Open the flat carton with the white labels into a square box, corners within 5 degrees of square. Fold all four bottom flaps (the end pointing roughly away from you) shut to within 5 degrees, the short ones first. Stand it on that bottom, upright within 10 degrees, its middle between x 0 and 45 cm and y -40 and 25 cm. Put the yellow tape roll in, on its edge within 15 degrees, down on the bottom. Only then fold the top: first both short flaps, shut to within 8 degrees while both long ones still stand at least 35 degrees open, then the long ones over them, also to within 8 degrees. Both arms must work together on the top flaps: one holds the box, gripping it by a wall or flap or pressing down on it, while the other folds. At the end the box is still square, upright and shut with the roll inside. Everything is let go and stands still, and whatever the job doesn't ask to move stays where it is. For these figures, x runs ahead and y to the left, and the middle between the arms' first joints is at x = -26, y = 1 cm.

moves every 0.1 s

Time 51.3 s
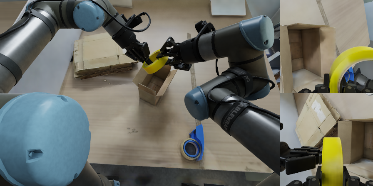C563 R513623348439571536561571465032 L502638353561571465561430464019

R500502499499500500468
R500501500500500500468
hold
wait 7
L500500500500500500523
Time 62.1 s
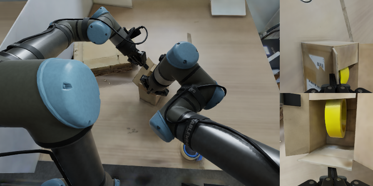C563 R502660333473595515583531454000 L500665367561571466562430466003

R517516532
R514519527
R512518522
R506513513
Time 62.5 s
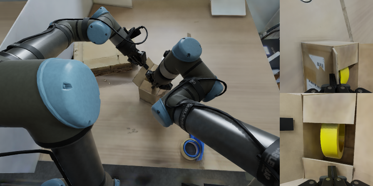C563 R507666342473595515583531454000 L500665367561571466562430466003

R504508509
R501503504
R500502502
hold
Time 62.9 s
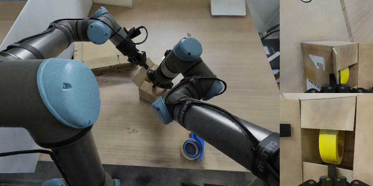C563 R508667344473595515583531454000 L500665367561571466562430466003

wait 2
R504488501
R510474501
R519463495501501501500
R523463489502501503500
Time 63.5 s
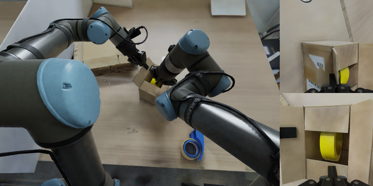C563 R512659343472595515583532453000 L500665367561571466562430466003

R533475481503500505500
R541487477503500505500
R541505477503500506500
R535516480504500506500
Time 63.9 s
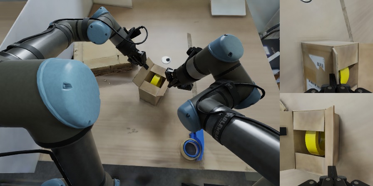C563 R525655335466592519580539455000 L500665367561571466562430466003

R518525490503500505500
R505526497
R488512507
R480499510
